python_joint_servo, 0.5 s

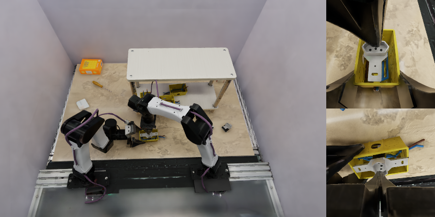R joints 51 117 94 -66 4 61, 219 0 76, 5 -3 -100, -18 -98 3, 0. L joints -29 113 17 75 57 17, 208 34 31, 5 -98 -19, -100 -5 1, 60. Camera -166 -26 983, 50 -6 -87, -7 -100 3
right.servo_j([0.895, 2.037, 1.634, -1.153, 0.067, 1.069])
right.gripper.move(0.000)
left.servo_j([-0.500, 1.967, 0.302, 1.310, 0.993, 0.299])
left.gripper.move(0.060)

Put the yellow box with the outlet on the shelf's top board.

right.servo_j([0.895, 2.024, 1.646, -1.170, 0.064, 1.069])
left.gripper.move(0.019)
